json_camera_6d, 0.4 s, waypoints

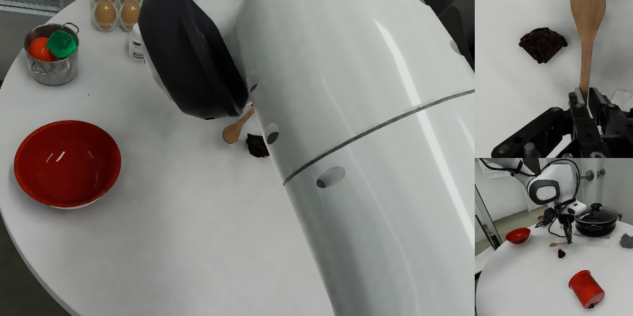R 39 -101 1071, -15 55 82, -79 -57 24, 9. Camera 862, 15 -56 -81
{"arm": {"position": [0.039, -0.101, 1.071], "rotation": [-0.597, 0.609, -0.523, -0.788, -0.567, 0.239], "gripper": 0.009}}

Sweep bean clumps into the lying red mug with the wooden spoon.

{"arm": {"position": [0.044, -0.099, 1.077], "rotation": [-0.633, 0.582, -0.510, -0.761, -0.590, 0.271], "gripper": 0.000}}
